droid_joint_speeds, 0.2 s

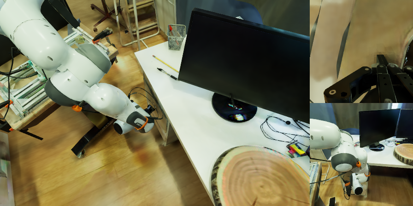R joints -4 98 18 -85 86 145 -92, 268 -363 -306, 79 0 -61, 61 0 79, 0. Camera -67 -695 733, 33 31 -89, 67 -74 -1

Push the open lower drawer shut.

[-0.12, -0.15, -0.04, -0.24, 0.03, -0.02, -0.13, 1.00]
